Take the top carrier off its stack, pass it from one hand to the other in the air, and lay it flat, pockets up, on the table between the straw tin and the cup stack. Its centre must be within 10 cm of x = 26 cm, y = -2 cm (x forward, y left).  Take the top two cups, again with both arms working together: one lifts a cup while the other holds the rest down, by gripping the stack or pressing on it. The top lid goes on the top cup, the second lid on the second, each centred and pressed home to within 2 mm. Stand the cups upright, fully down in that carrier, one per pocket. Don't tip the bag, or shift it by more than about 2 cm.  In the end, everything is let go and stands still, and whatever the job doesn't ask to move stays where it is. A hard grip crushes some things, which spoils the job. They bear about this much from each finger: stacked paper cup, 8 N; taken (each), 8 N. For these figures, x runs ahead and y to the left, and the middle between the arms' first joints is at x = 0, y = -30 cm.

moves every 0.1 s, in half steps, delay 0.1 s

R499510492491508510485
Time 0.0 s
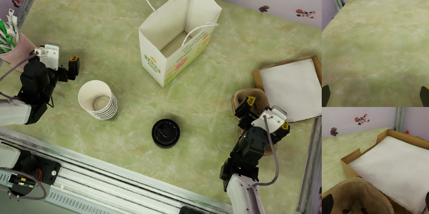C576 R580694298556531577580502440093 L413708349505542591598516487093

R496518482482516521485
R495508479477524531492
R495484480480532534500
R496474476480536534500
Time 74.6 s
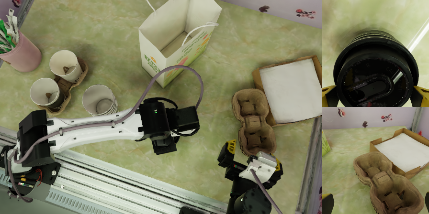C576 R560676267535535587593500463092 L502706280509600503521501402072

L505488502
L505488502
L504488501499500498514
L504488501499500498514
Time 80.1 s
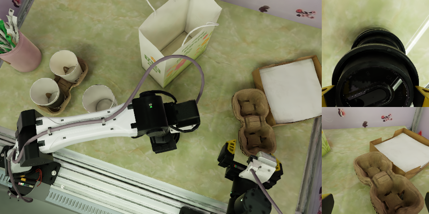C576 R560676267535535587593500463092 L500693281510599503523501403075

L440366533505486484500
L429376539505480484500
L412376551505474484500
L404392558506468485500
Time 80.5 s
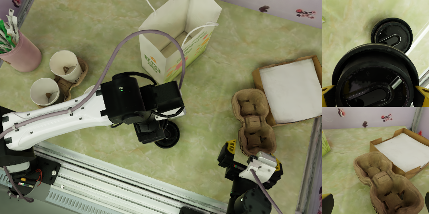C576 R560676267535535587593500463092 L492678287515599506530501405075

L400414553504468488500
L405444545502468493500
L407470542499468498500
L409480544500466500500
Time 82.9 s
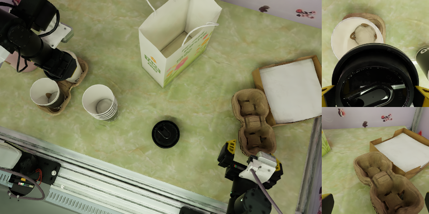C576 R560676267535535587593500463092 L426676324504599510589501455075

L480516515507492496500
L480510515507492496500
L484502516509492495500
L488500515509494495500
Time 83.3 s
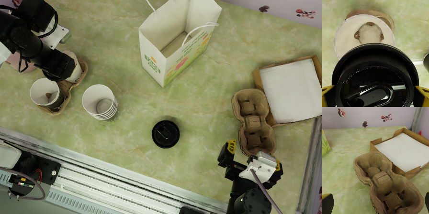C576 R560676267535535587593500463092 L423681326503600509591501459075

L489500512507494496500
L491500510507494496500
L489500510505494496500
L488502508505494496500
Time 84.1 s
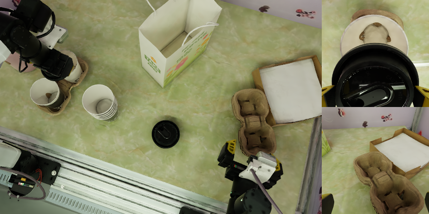C576 R560676267535535587593500463092 L421684327502600509593501462075

L498492505505498496500
L498492505505498496500
L499492503505498496500
L500490500
L500490500
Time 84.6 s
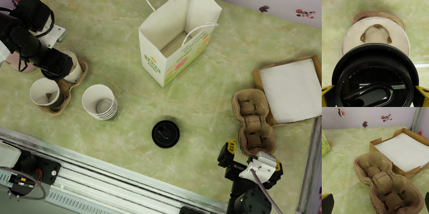C576 R560676267535535587593500463092 L420684328503599510593501463075

L500490500
L500494500
hold
hold
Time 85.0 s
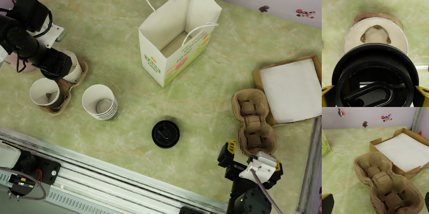C576 R560676267535535587593500463092 L420683328504599511593500463075

hold
L505504513
L510506528502500499500
L516514541
L520524552
L518534547502500499500
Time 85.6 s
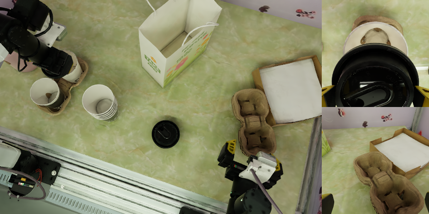C576 R560676267535535587593500463092 L421684330504599512593500463075

L512538536
L508538523
L504544511
L503544508
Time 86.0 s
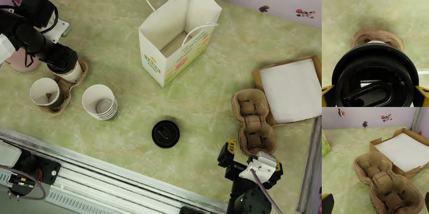C576 R560676267535535587593500463092 L423688334505599514593500463075

L502536506
L502534506
L501534502495500504500
L500534500495500504500
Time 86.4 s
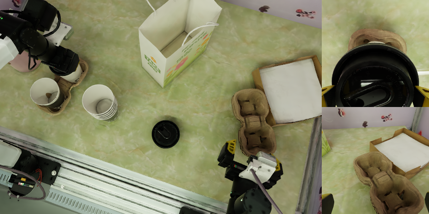C576 R560676267535535587593500463092 L423691334505599514593500463075

L499534498493500504500
L499530498492500503500
L499526498493500504500
L499526498493500504500
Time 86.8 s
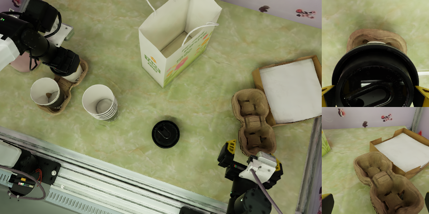C576 R560676267535535587593500463092 L423692334505599514593500463075

L499526498493500504500
L499524498493500504500
L497524499493500504500
L497524499493500504500
L497522497493500504500
L499522496493500504500
L499510496493500504500
L497496497493500504500
L497496497493500504514
L499496498495500504513
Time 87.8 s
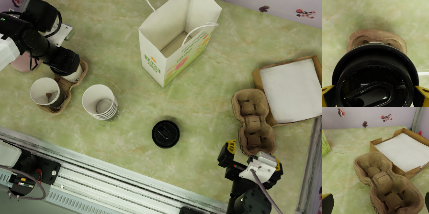C576 R560676267535535587593500463092 L423693334505599514593500463078

L499498496495500504507
L497496497
L497496497
L497496497
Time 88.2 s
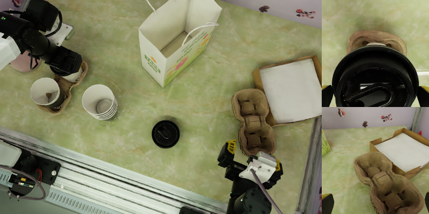C576 R560676267535535587593500463092 L423693334505599514593500463087

L494476487493500504500
L490454478489500506500
L504422473494504502500
L518396471500508500500
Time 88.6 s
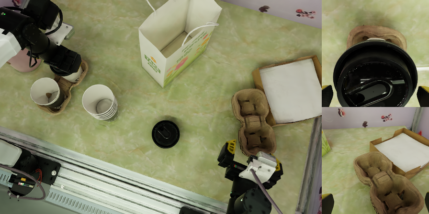C576 R560676267535535587593500463092 L422690333503599509593500463087

L545390457508520497500
L569392441509530495500
L575416430509532495500
L570430432511530494500
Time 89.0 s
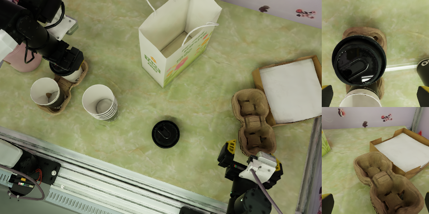C576 R560676267535535587593500463092 L431677330506599511588500453087

L563438436511526494500
L564444440512524492500
L567448443514524491500
L567456443511524490500
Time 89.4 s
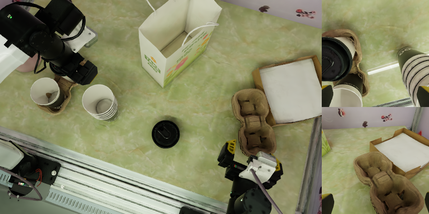C576 R560676267535535587593500463092 L442672321508599511580500440087

L544460462509516490500
L545462464509516490500
L552466459508518491500
L567472448508522493500
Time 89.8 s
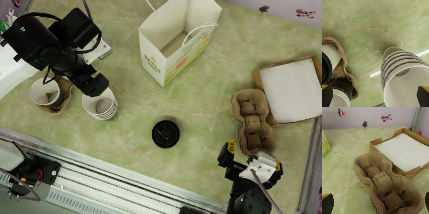C576 R560676267535535587593500463092 L452670314511599511571500429087

L553476459506518494500
L552484461505518496500
L555486462505518496500
L567484454505524496500
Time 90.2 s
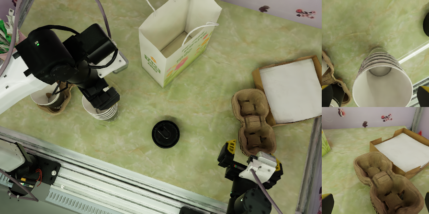C576 R560676267535535587593500463092 L461669306514599510561500421087

L552482461504518494500
L549482464504518494500
L553482463504518494500
L569482455504524492500
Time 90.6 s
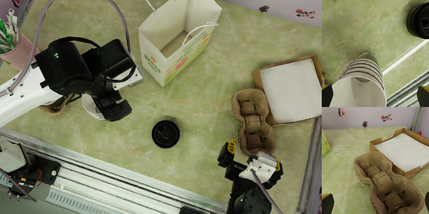C576 R560676267535535587593500463092 L469669300515599509552500414087

L556484460504520494500
L555494462504520494500
L557500464504520494500
L572506456504524492500
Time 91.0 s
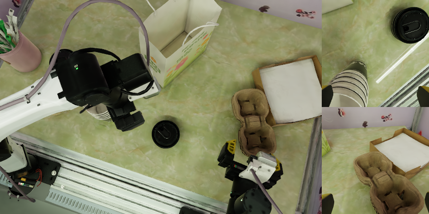C576 R560676267535535587593500463092 L480670293517598507542500409087

L559502463504520492500
L553516469504518492500
L554528477505514490500
L563544474505516490500
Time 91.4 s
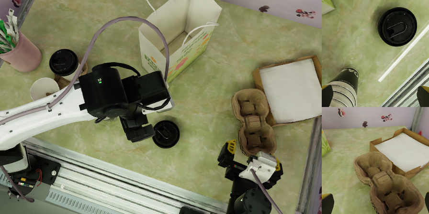C576 R560676267535535587593500463092 L486674287515599505533500406087

L552540478504514492500
L544554481502512495500
L537562483503508497500
L534568482501508497500
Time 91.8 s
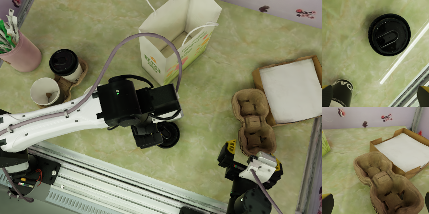C576 R560676267535535587593500463092 L492682284515599504528500404087

L535554484503508497500
L533546486502508495500
L530538488502506495500
L525536487502506495500
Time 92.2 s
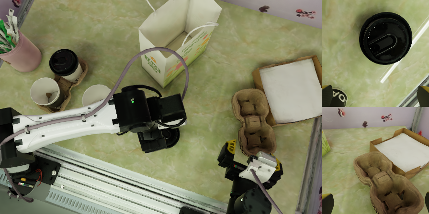C576 R560676267535535587593500463092 L494692282512599503526500403087

L523536488501506497500
L520530489501506497500
L518524490501506496500
L515520489502506495500
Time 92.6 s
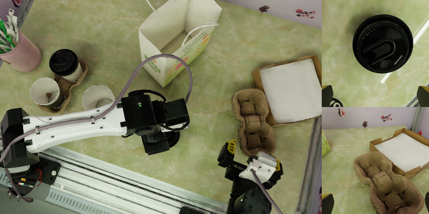C576 R560676267535535587593500463092 L496696281510599502525500403087

L515520489503506497500
L517518488503506497500
L515520489501506497500
L514514491
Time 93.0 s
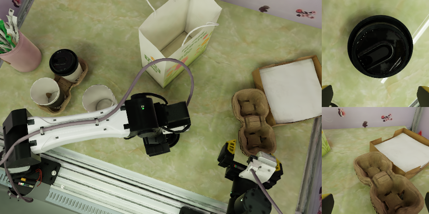C576 R560676267535535587593500463092 L497700280510599502524500403087

L511510494
L511506494502504495500
L509504495502504495500
L508504493
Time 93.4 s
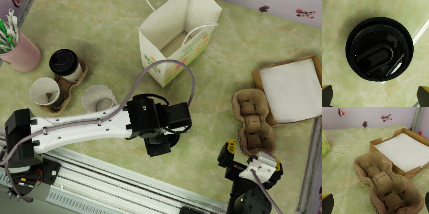C576 R560676267535535587593500463092 L497701280510599502523500403087

L508502493
L508498493
L505496496
L504494501
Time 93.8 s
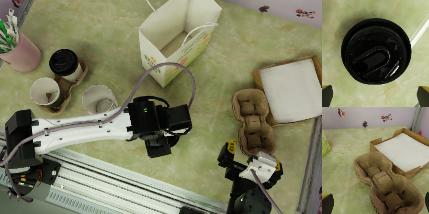C576 R560676267535535587593500463092 L498702279511599502522500402087

L501494502
L501492502
L499492503
L499494503
L499494503
L499494503
L499494503
L499494503
L498494501
L498494501
L500494500
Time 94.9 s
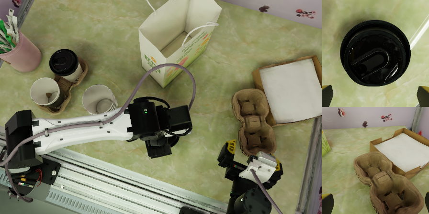C576 R560676267535535587593500463092 L498702279511599503521500402087

L500492500
L501492502
L501494502
L500496500
hold
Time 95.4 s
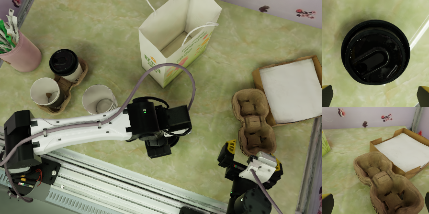C576 R560676267535535587593500463092 L498702279512599503521500402087

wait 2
L516506503
L530510507
L539520508
L539532508
L527552506498500507500
